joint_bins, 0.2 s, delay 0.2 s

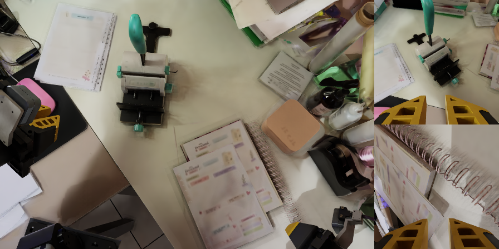R joints -47 74 28 -62 -41 -24, 148 -230 48, 32 61 -72, -36 -63 -69, 15. L joints 35 53 58 -62 46 47, 234 250 253, 73 -37 -58, -45 -89 1, 13. Camera 156 4 758, 23 5 -97, 23 -97 0

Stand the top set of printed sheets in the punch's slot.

115 138 128 123 130 109 41 128 128 128 128 128 128 36
